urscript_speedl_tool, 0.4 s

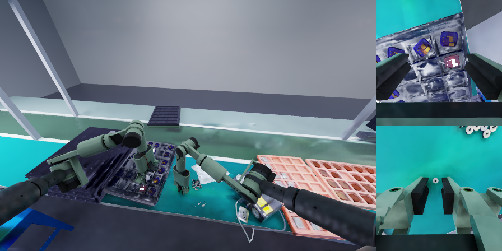R -33 761 414, -1 100 -1, 82 0 -57, 19. L -201 624 414, 0 100 -1, -46 0 -89, 73. Base. Camera 780, 0 57 82, 100 -1 0

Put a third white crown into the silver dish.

speedl(in_tool([-0.006, 0.003, 0.005, -0.01, 0.00, 0.00]), a=5) # right
rq_move(188) # right
speedl(in_tool([0.000, 0.000, 0.000, 0.00, 0.00, 0.00]), a=5) # left
rq_move(0) # left
set_base([0.000, 0.000, 0.000])
